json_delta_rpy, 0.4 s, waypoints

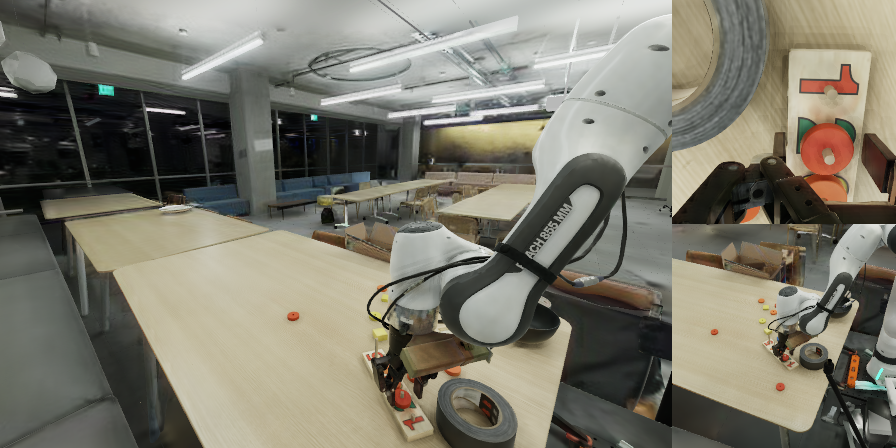R 409 166 31, 1 0 -100, 48 88 1, 52. Camera 201 562 488, 68 -69 -25, -71 -70 -1

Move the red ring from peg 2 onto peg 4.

{"arm": {"position": {"x": 4.1, "y": 0.6, "z": -2.7}, "rotation": {"roll": -0.2, "pitch": 0.3, "yaw": -0.1}, "grip": 0.61}}
